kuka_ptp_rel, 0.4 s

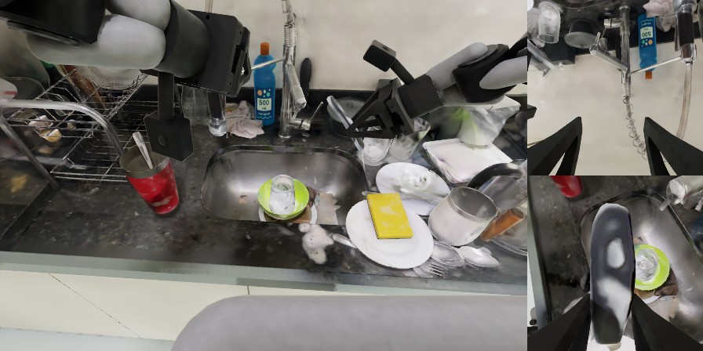R joints -64 76 -58 -124 64 31 -36, 456 -102 245, 21 70 -68, 91 -39 -12, 32. L joints -134 80 -107 -130 -62 -27 -15, 390 108 384, 75 -33 -57, 40 91 1, 50. Torso joints 699. Base. Camera 62 60 529, 69 1 -72, 0 -100 -1

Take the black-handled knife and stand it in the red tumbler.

R: PTP_REL {A1 2.49, A2 1.73, A3 -2.24, A4 -6.34, A5 3.78, A6 -11.73, A7 8.54}
R: GRIP(0.0)
L: GRIP(50.0)
